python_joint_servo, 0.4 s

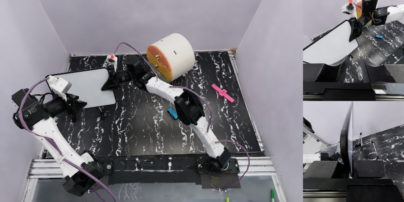R joints 46 139 121 11 -52 22, 341 250 205, -15 98 -10, 89 9 -45, 3. L joints 43 56 75 -78 66 56, 205 305 309, 77 -54 -35, -57 -82 0, 43. Camera -187 11 955, 51 0 -86, -1 -100 -1
right.servo_j([0.797, 2.434, 2.105, 0.188, -0.910, 0.376])
right.gripper.move(0.003)
left.servo_j([0.744, 0.973, 1.307, -1.370, 1.154, 0.980])
left.gripper.move(0.043)

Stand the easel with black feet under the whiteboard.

right.servo_j([0.815, 2.475, 2.074, 0.267, -0.872, 0.384])
right.gripper.move(0.000)
